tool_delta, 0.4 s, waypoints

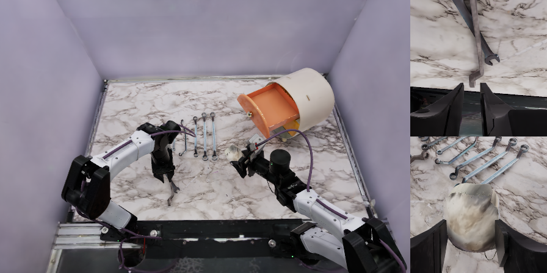R 96 815 410, -69 25 68, 70 -1 72, 54. L -172 880 358, 0 100 -2, 99 1 16, 22. Camera 954, -2 85 52, 100 3 0

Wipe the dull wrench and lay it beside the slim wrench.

R500500500500500500495 L470512501499500488499
